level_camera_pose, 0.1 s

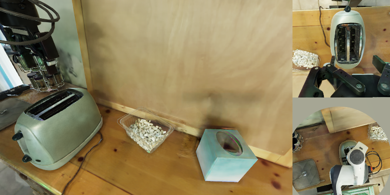R -286 169 359, 1 100 0, -91 1 42, 87. Camera 466, 3 56 82, 100 -5 0
R429542340501600500409501542087

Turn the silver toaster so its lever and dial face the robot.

R428544340499600500409500542088
